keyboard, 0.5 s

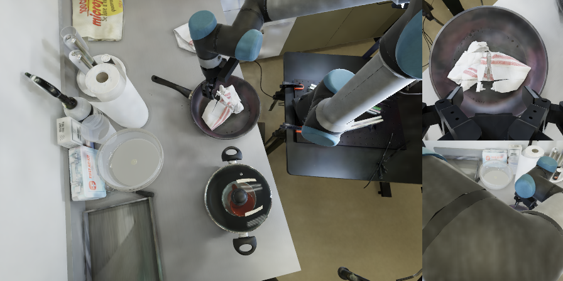R 31 738 421, 18 98 -10, -51 0 -86, 85. Camera 919, 1 96 28, 100 -1 0

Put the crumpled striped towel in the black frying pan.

esc
